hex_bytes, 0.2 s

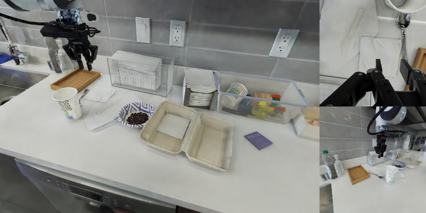R -302 334 675, 2 100 -3, -98 3 19, 35. Camera 495, 1 62 78, 100 -2 0

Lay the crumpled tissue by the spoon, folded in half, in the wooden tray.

77D86C8127EE7EA802A7C
